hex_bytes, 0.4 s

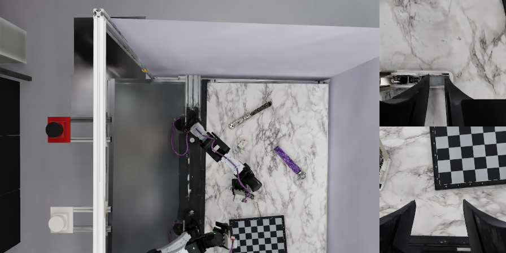R 136 1803 -550, 79 62 0, 1 -1 -100, 68. L 193 1939 -362, -25 58 -78, -97 -12 22, 21. Camera 1995, -3 100 0, 100 3 0

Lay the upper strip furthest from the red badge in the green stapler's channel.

80080080080080080032A7CC7FB829800800800D03
